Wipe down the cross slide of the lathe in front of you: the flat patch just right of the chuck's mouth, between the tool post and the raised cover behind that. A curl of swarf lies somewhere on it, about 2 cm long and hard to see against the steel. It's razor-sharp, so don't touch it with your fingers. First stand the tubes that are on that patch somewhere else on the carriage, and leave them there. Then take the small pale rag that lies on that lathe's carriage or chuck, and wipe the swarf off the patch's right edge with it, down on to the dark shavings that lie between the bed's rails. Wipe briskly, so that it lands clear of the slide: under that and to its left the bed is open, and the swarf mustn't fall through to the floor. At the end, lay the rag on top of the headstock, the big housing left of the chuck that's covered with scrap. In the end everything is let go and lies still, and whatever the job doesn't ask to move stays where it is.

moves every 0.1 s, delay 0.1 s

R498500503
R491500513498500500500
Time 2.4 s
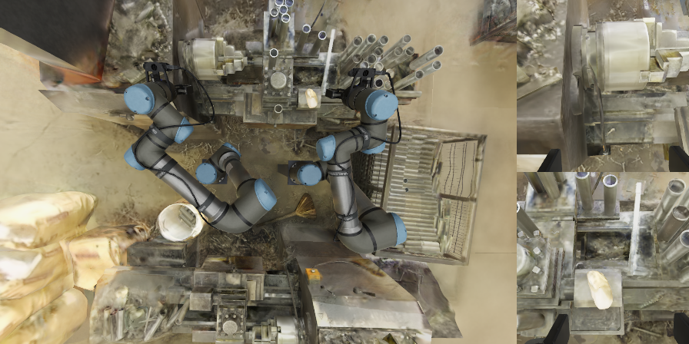C593 R591705326501588548600500498088 L422705331502588548600500497087

R480501528495500501500
R469504544492499501500
R459509555489499502500
R450517565488499501500
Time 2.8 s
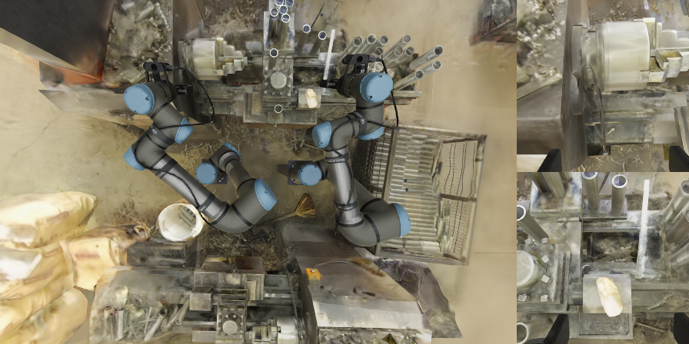C593 R584706337500591542600501499088 L422705331502588548600500497087

R441526572487500501500
R434537576486500500500
R430547575485500500500
R429558571485500500500
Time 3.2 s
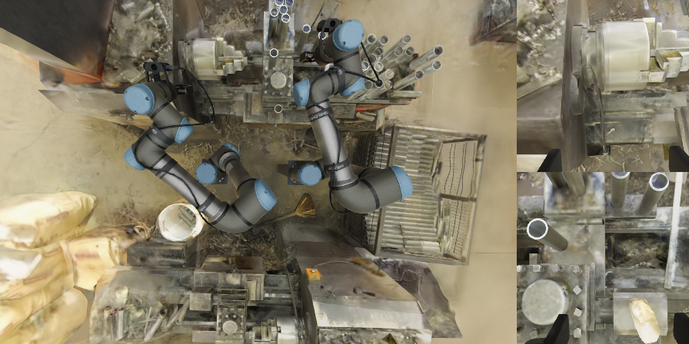C593 R560718367498597524600502499088 L422705331502588548600500497087

R431566564486500500500
R435569556487501499500
R442568545488501498500
R451561535490501498500
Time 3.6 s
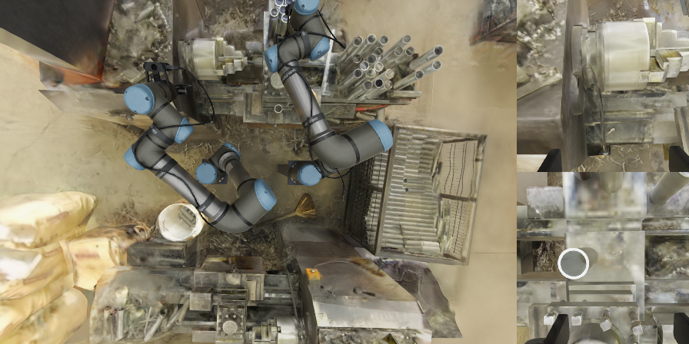C593 R539739387499600509600501498088 L422705331502588548600500497087

R463550524493500499500
R477532514496500500500
R489515506
R496503502
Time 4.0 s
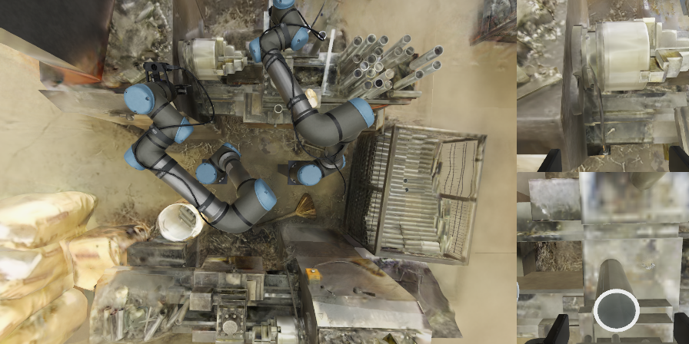C593 R527756396500600500600500498088 L422705331502588548600500497087

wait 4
R500505499
R500509499
R501512498
R501511499
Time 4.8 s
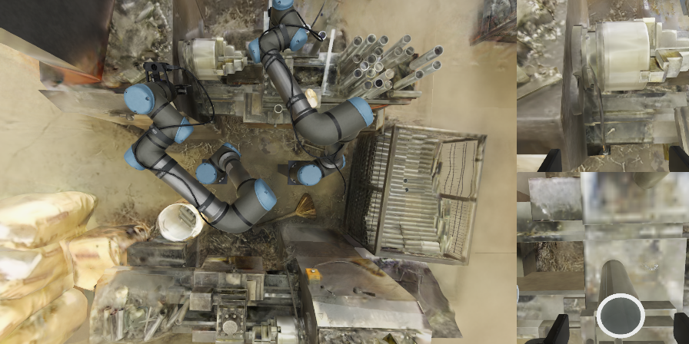C593 R527758396500600500600500498088 L422705331502588548600500497087

R501512498
R500511499
R500514498500500500492
R500515499500500500492
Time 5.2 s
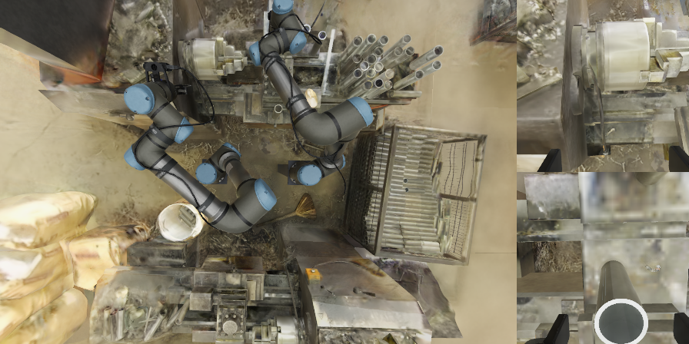C593 R527762395500600500600500498088 L422705331502588548600500497087

R500515499500500500483
R500513500500500500491
R500510500500500500483
R501508500499500500491
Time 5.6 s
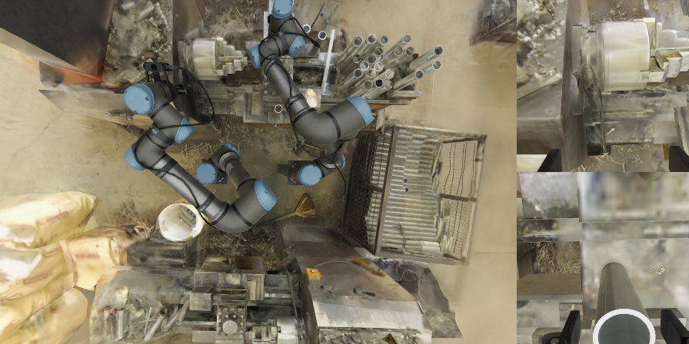C593 R527766395500600500600500498071 L422705331502588548600500497087

R501505500499500499487
R501503500500500500495
R501501501501500500460
R500500500500500500460
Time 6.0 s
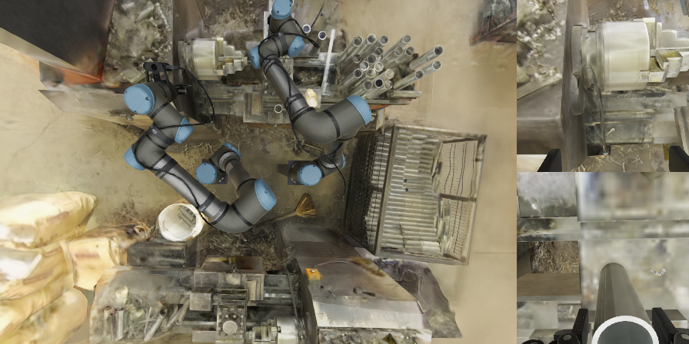C593 R527768395500600500600500498057 L422705331502588548600500497087

R500498500500500500460
R500498500500500500460
R500494500500500500460
R500487500500500500460
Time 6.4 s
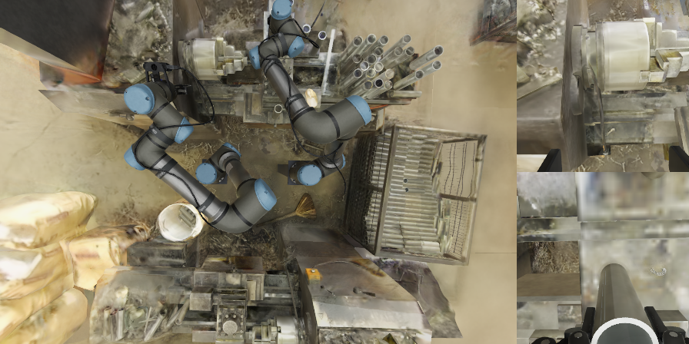C593 R527768395500600500600500498045 L422705331502588548600500497087

R502483500
R504483501
R508485500
R511486501
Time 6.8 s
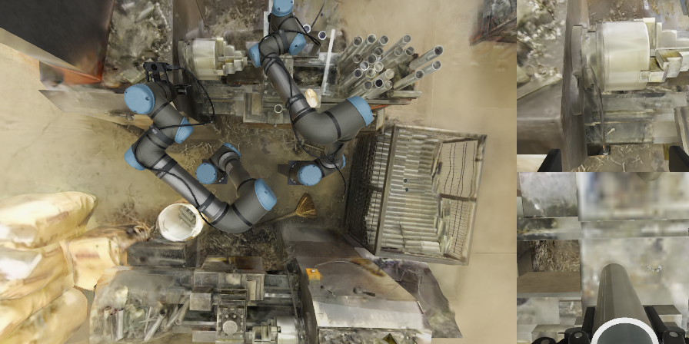C593 R528763395500600500600500498045 L422705331502588548600500497087

R511486500
R510485501
R506489501
R504494501
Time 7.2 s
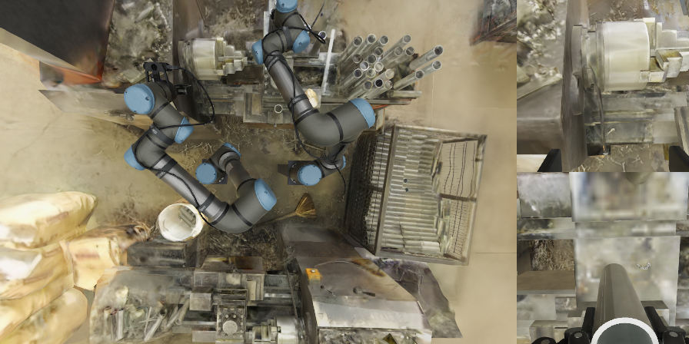C593 R532759395500600500600500498045 L422705331502588548600500497087

R501498500
R501498500
R501498500
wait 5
R539488492
R610469469
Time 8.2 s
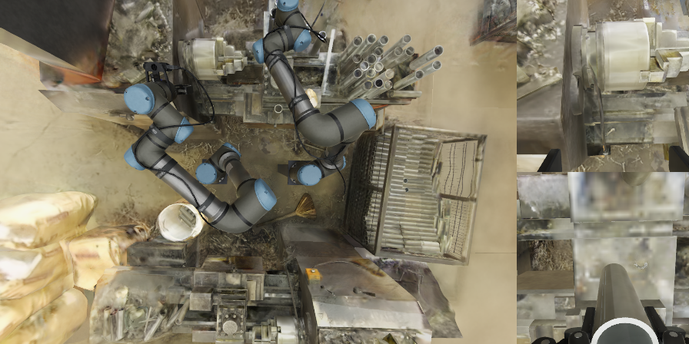C593 R534757394500600500600500498045 L422705331502588548600500497087

R601472470
R589477466
R533492485
R527495487
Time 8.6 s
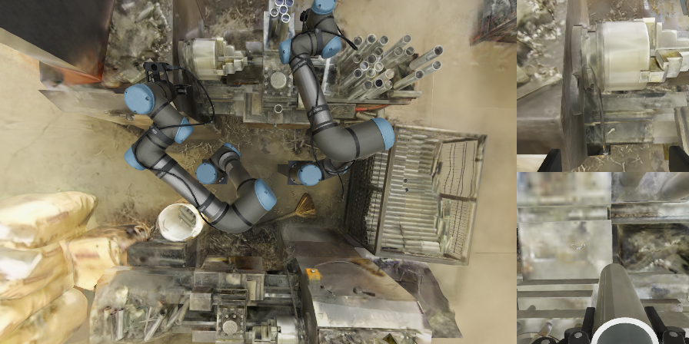C593 R565748384500600500600500498045 L422705331502588548600500497087

R498501500
R498502500
R499502500
R499502500
R499502500
R499502500
R499497493
R497487473
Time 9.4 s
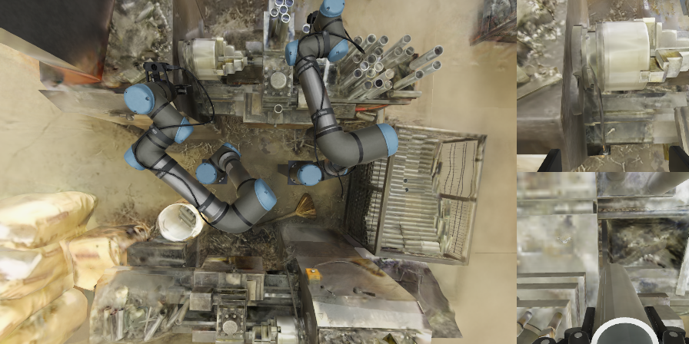C593 R568748382500600500600500498045 L422705331502588548600500497087

R497475445
R498468419
R502470403
R506477396
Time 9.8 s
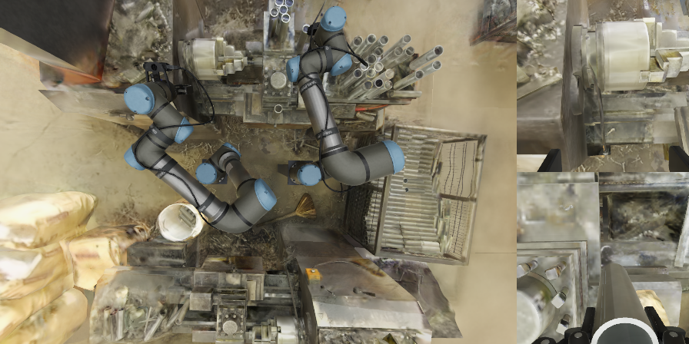C593 R567740361500600500600500498045 L422705331502588548600500497087

R511487398
R513496409
R513503429
R509504455
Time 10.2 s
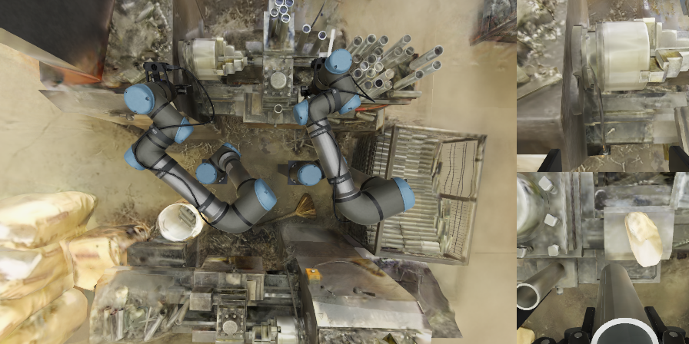C593 R570736326500600500600500498045 L422705331502588548600500497087

R505502480
R501500495
hold
hold
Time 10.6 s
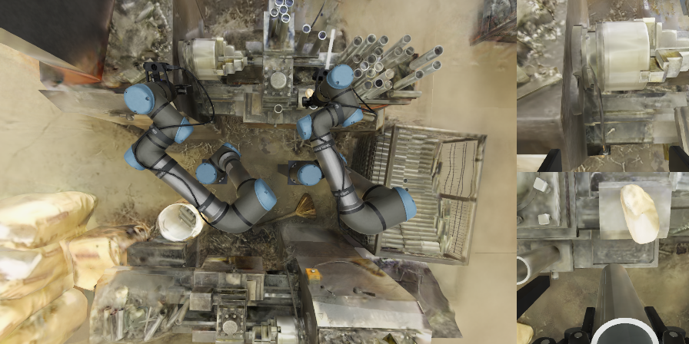C593 R571737318500600500600500498045 L422705331502588548600500497087

hold
R499508502
R498530508
R496559512
R498580512
R501584506
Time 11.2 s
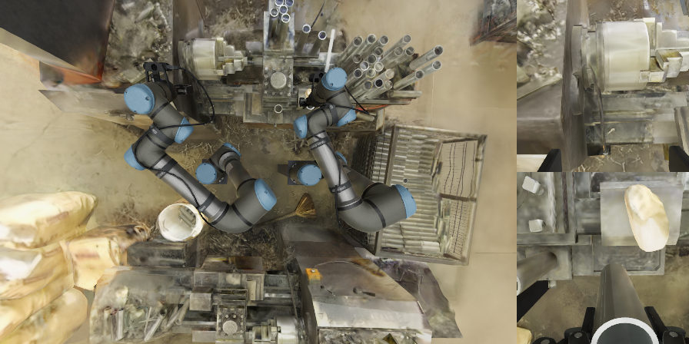C593 R570754321500600500600500498045 L422705331502588548600500497087

R504574500
R504550496
R503523497
R502505500
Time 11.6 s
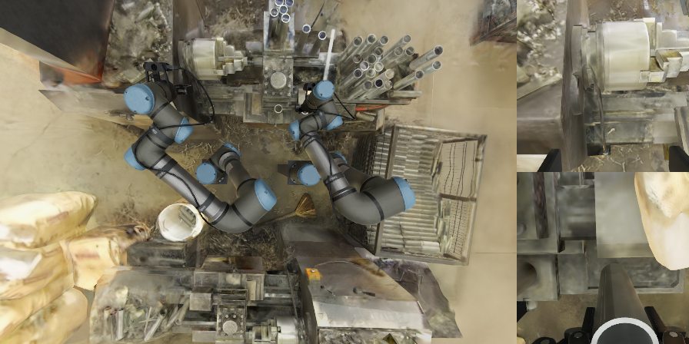C593 R571774321500600500600500498045 L422705331502588548600500497087

hold
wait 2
R500502501
R500505501
R500506500
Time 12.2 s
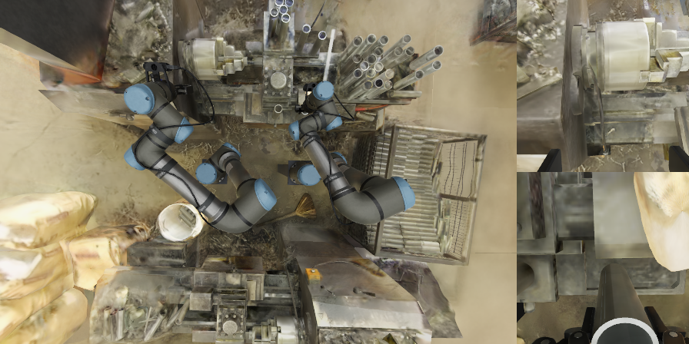C593 R571775321500600500600500498045 L422705331502588548600500497087

R500506499
R500504499500500500540
R500503500500500500540
R500501500500500500540
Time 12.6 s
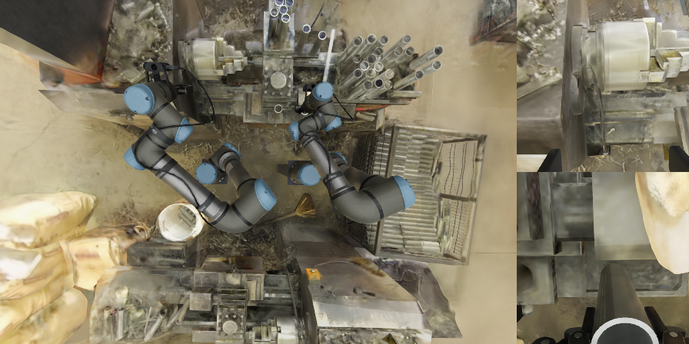C593 R571776321500600500600500498053 L422705331502588548600500497087

R500501499500500500535
R500495499500500500523
R501489499500500500510
R500484500
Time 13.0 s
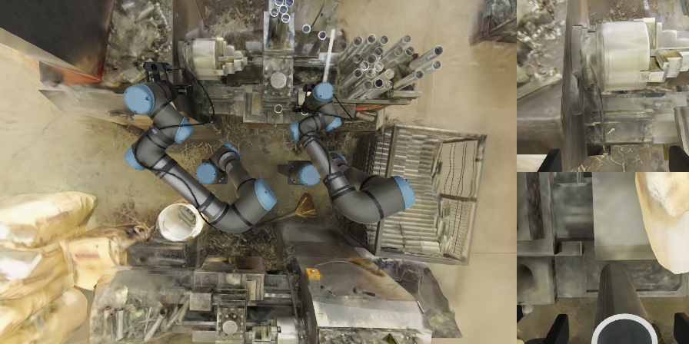C593 R571775321500600500600500498088 L422705331502588548600500497087

R500484500
R500484500
R500483500
R500489500
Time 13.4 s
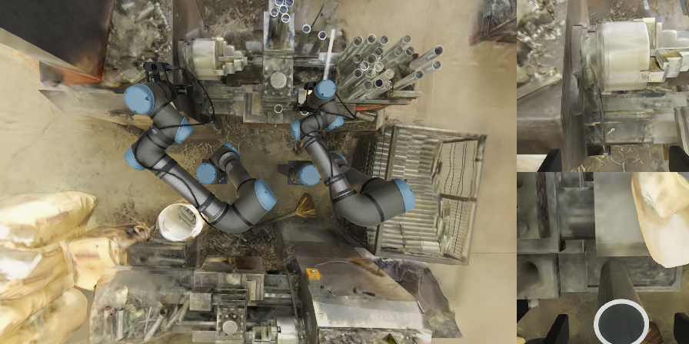C593 R571769321500600500600500498088 L422705331502588548600500497087

R500495500
hold
hold
R505495503501500501500
R519480510504500503500
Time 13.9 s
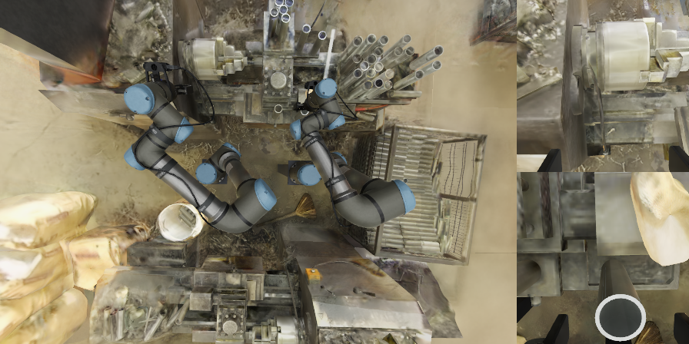C593 R571768321500600500600500498088 L422705331502588548600500497087

R541458519509501505500
R563437522514501506500
R581422517518501504500
R592413505520500501500
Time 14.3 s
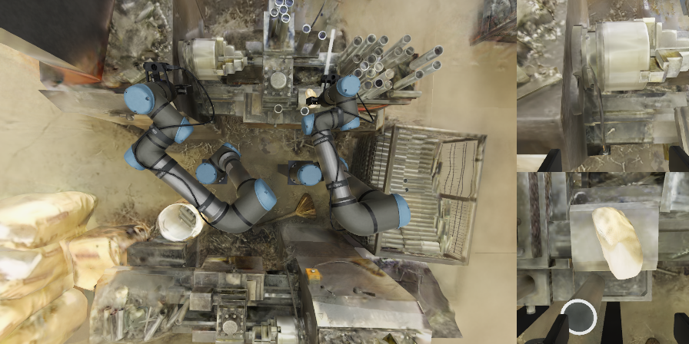C593 R591748328494599516600507498088 L422705331502588548600500497087

R594412492521501498500
R585418480519501495500
R567433476515501494500
R543456480509500495500
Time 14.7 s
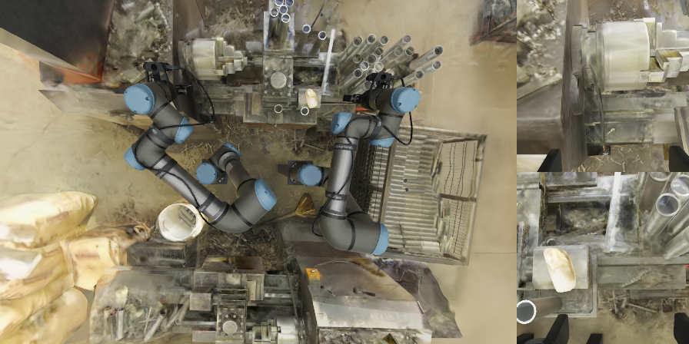C593 R622718322499592539600502498088 L422705331502588548600500497087

R519480490504500498500
R504495497
hold
hold
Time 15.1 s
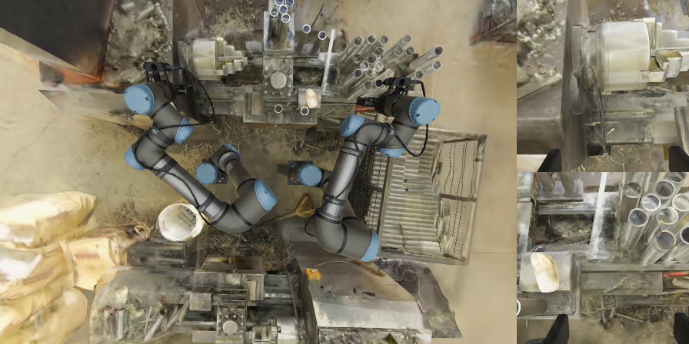C593 R627713319501591542600500498088 L422705331502588548600500497087

hold
L501500501
L504500505500500499500
L508500511499499497500
L513501518498499496500
L519501524497498495500
L526503529497498494500
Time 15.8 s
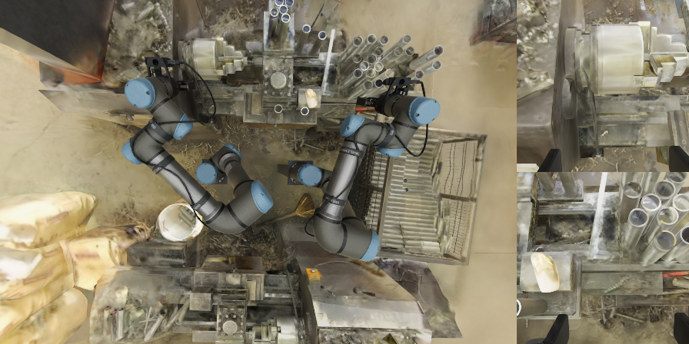C593 R627713319501591542600500498088 L426705335505588546600496497087

L533504534496498493500
L541507538495498493500
L550510541495497493500
L560514542494496493500
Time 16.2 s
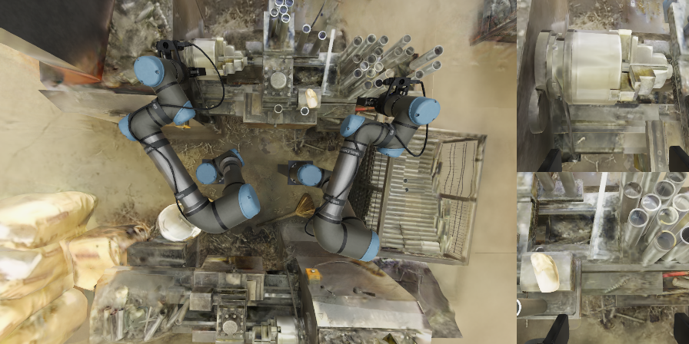C593 R627713319501591542600500498088 L442708349512590541599486501087

L570517541494496493500
L581520539493496494500
L590525535493496494500
L600529529492496495500
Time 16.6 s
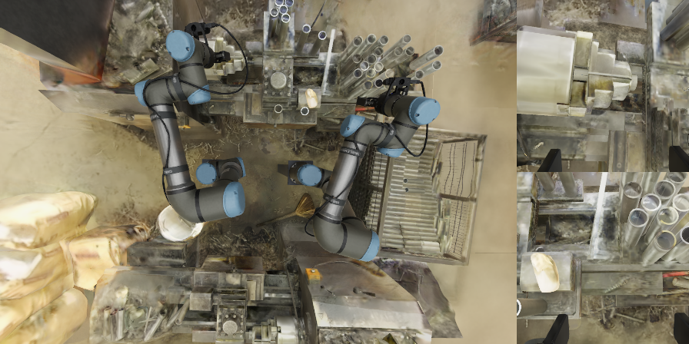C593 R627713319501591542600500498088 L466714362517592535598479507087

L606532521492496495500
L613535512492496497500
L615538502493496497500
L617541492494496498500
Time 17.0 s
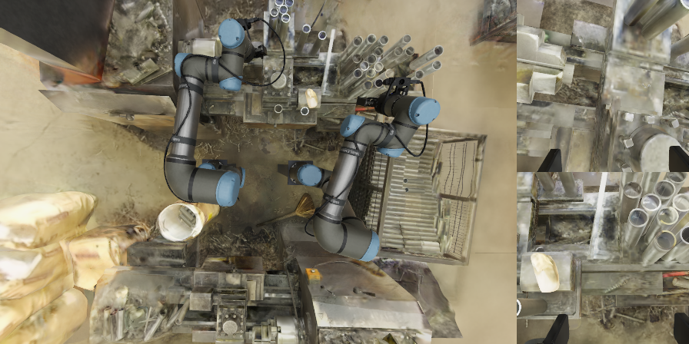C593 R627713319501591542600500498088 L511728368521594525596475515087

L614542482494496499500
L609542474495496500500
L602541467495496500500
L592539462496496500500
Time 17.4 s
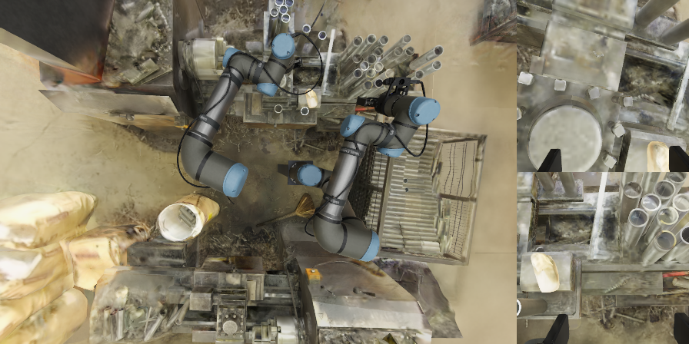C593 R627713319501591542600500498088 L546741360521596520595475521087

L581536461497497500500
L568532462498497500500
L554526467
L539519475498498500500
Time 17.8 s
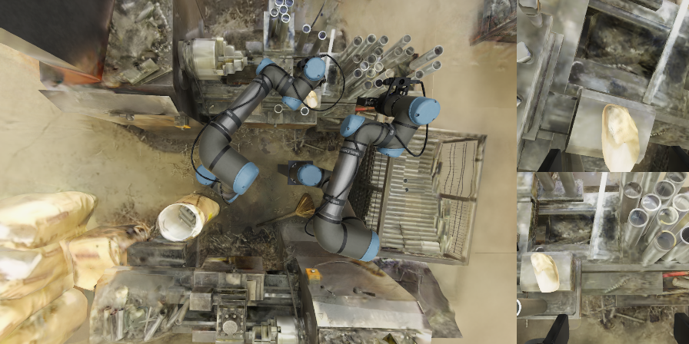C593 R627713319501591542600500498088 L577755343520596517594476526087

L523512485
L510505494
L502502498
hold
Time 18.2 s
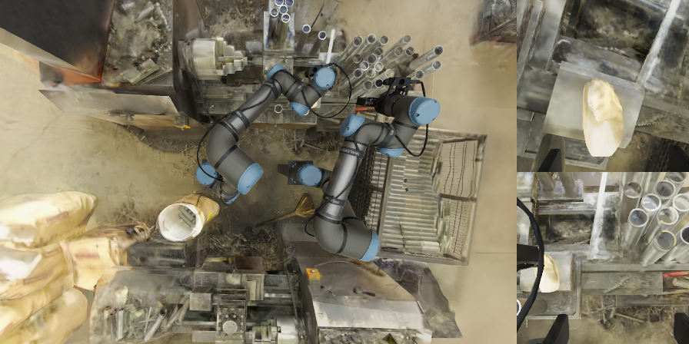C593 R627713319501591542600500498088 L583758339520597516593476527087

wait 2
L503521504
L507558509
L507574510500501500500
L504549506
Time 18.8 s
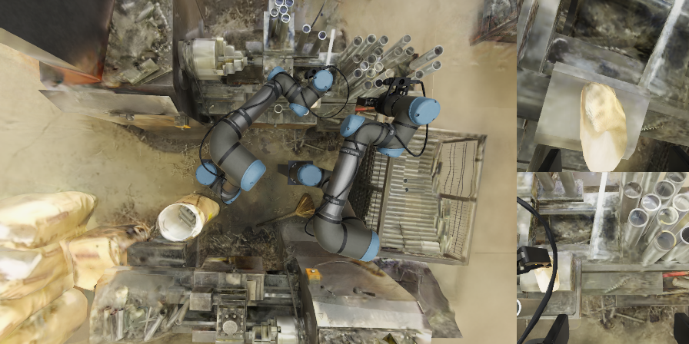C593 R627713319501591542600500498088 L584769341520597516593476527087

L501515502
hold
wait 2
L501504501500500500493
L502508502500500500493
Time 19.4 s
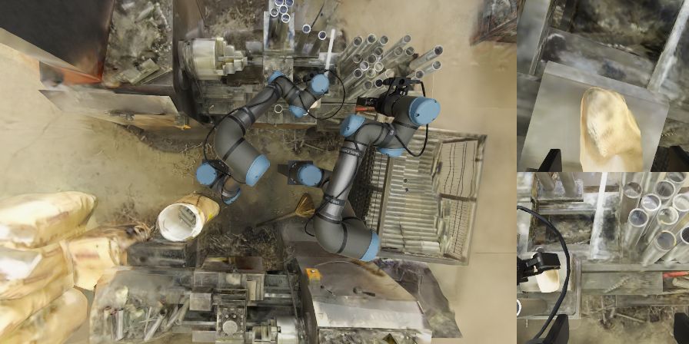C593 R627713319501591542600500498088 L585777342520597516594476526087

L502509502500500500487
L501507501500500500493
L501504501500500500483
L500503500500500500489
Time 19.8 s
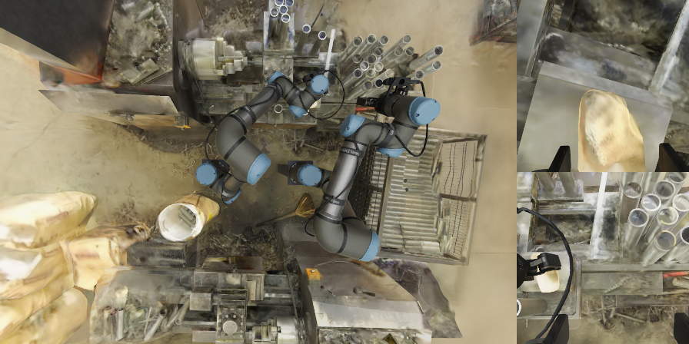C593 R627713319501591542600500498088 L586780343520597516594476526074

L500502500500500500460
L500500500500500500460
L500500500500500500460
L500500500500500500460
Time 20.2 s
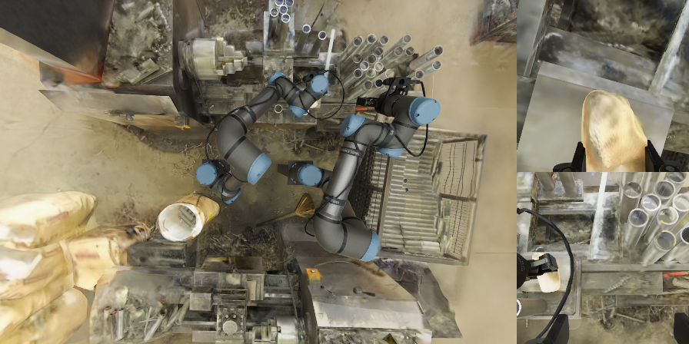C593 R627713319501591542600500498088 L586780343520597516594476526047

L500500500500500500460
L500499500500500500460
L500494500
L500488500
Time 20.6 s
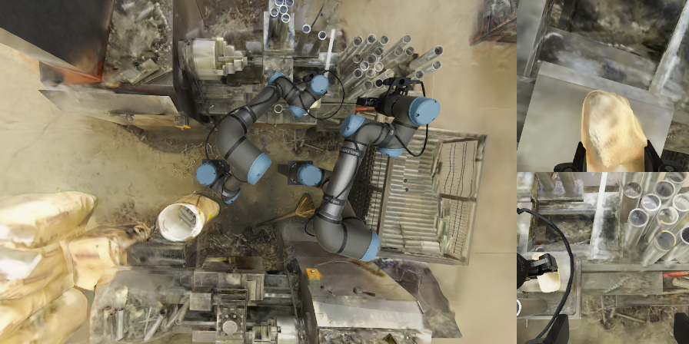C593 R627713319501591542600500498088 L586780343520597516594476526047

L500483500
L501481500
L501482500
L501482501
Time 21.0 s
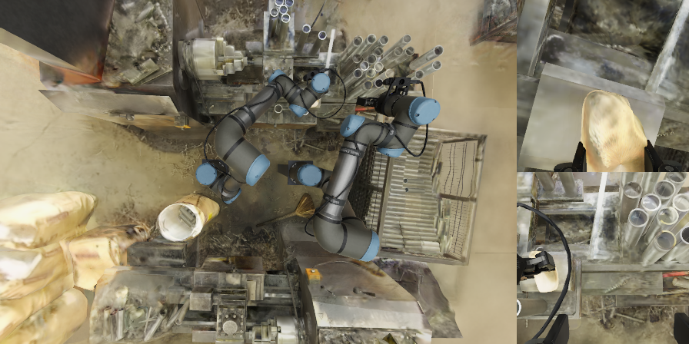C593 R627713319501591542600500498088 L586775343520597516594476526046

L500488500
L500493500
L500497500
hold
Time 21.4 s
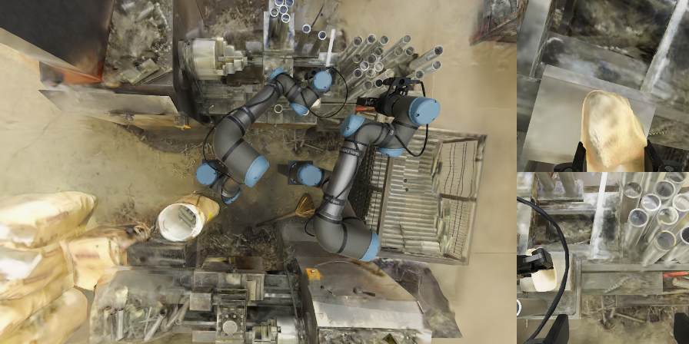C593 R627713319501591542600500498088 L586772343520597516594476526046

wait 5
L501500511500501500490
L502501538500505500490
L500503573500510500490
L494506598500513500490
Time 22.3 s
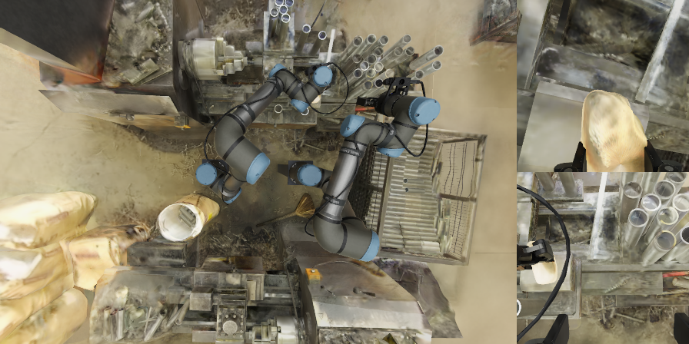C593 R627713319501591542600500498088 L586771351521596516594476522046

L487508604500514499490
L482510592500512499490
L484509563500509499490
L491506529500504499490
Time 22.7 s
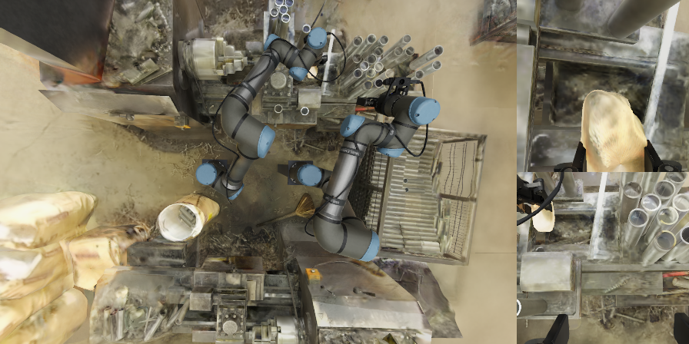C593 R627713319501591542600500498088 L582774388524596512597475506046

L498504507
L500503500
hold
hold
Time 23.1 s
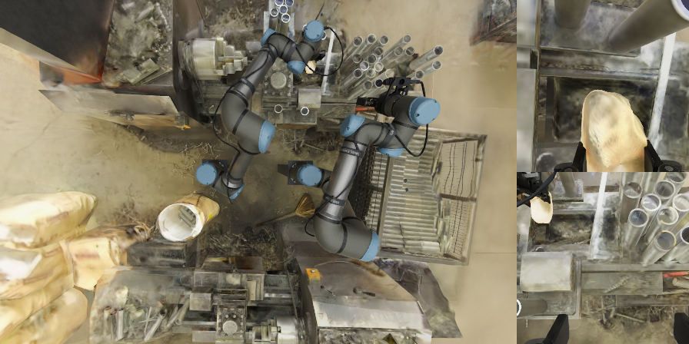C593 R627713319501591542600500498088 L581774390525596512596474505046

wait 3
L488505504
L457515514
L417526522500501501490
L387532522500502501490
L380534513
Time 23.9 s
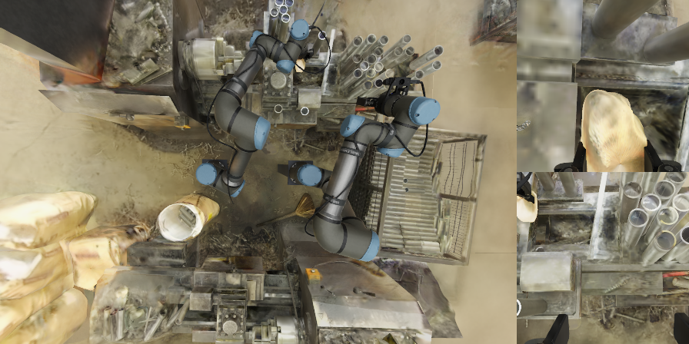C593 R627713319501591542600500498088 L557783397524596511597475504046

L395530503500502499490
L429520498
L467508497
L492500499
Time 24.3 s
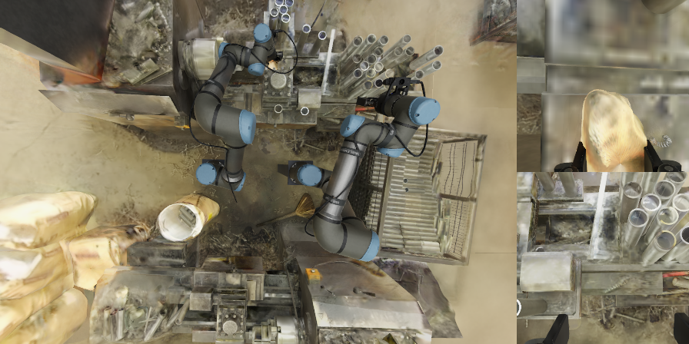C593 R627713319501591542600500498088 L529791398525596511597474503046

L500498500
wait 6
L500505500
L500516500
L500522500
L500517499
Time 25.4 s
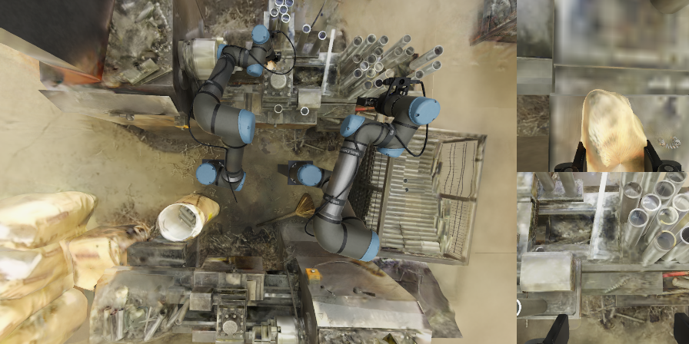C593 R627713319501591542600500498088 L528795398526596511597474503046

L500507499
L500503499
L500503499
L500503499
L500503499
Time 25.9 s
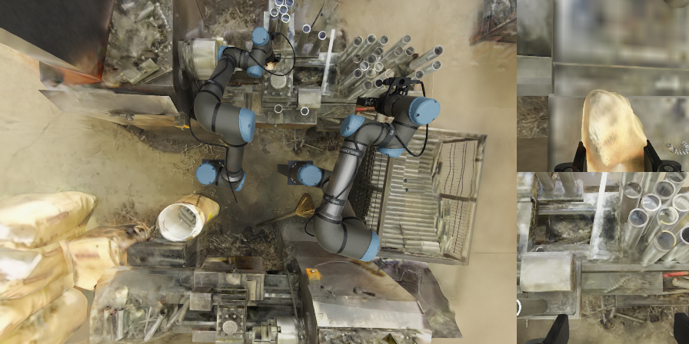C593 R627713319501591542600500498088 L528796398526596511597474503046

L500502499
hold
L513501501
L548500506
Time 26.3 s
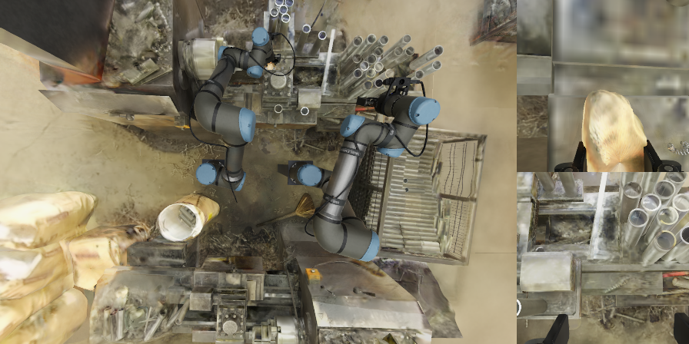C593 R627713319501591542600500498088 L528796398526596511597474503046

L592499507
L621498502
L619499493
L586500490
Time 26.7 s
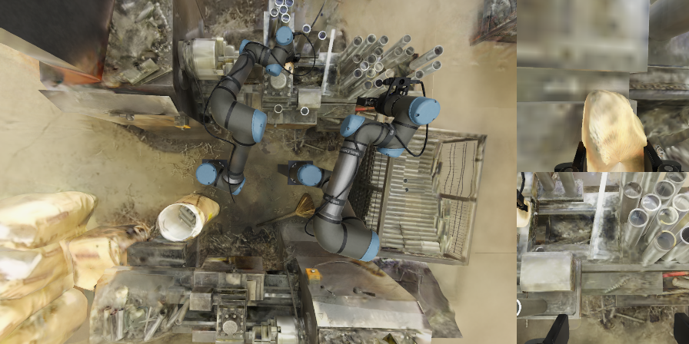C593 R627713319501591542600500498088 L566797397526596510596474503046

L541500494
L510499499
L499498501
L499498502
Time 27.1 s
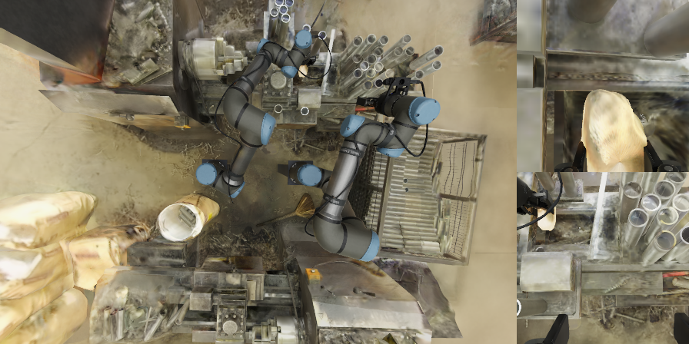C593 R627713319501591542600500498088 L577797395526596510597474503046

L499498502
L499498502
L499498501
hold
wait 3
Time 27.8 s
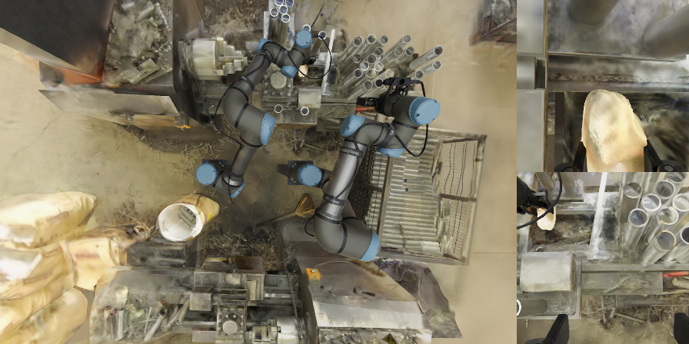C593 R627713319501591542600500498088 L577797396526596511597474503046

hold
L492495505
L468479516
L432456530500501502490
L395432538
L365415537500501503490
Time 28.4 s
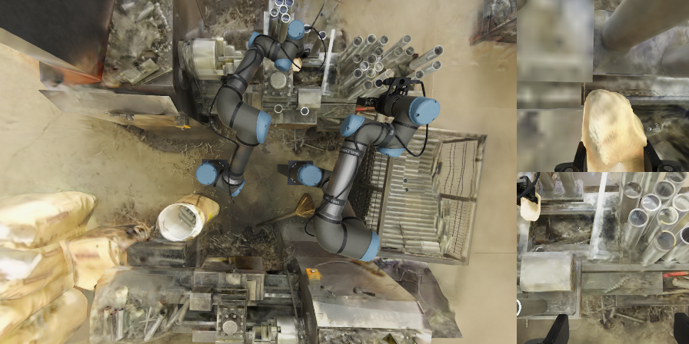C593 R627713319501591542600500498088 L561787403524596511597475502046

L406441522
L394436512
L371425500500501502490
L385433499
